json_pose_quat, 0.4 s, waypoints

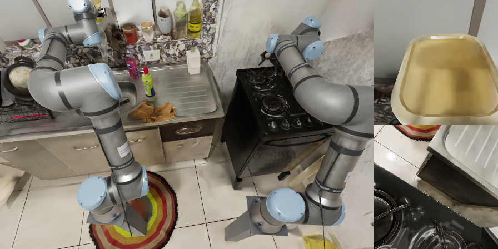R 707 -390 398, 5 35 -93, 70 65 29, 88. L 844 538 589, 77 24 -59, 30 -95 0, 77. Camera -193 4 1159, 56 2 -83, 6 -100 1
{"right": {"position": [0.707, -0.390, 0.398], "rotation": [0.045, -0.378, -0.908, -0.176], "gripper": 0.088}, "left": {"position": [0.844, 0.538, 0.589], "rotation": [0.067, -0.882, -0.136, -0.447], "gripper": 0.077}}

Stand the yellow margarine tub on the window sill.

{"left": {"position": [0.846, 0.629, 0.655], "rotation": [0.045, -0.887, -0.092, -0.450], "gripper": 0.037}}
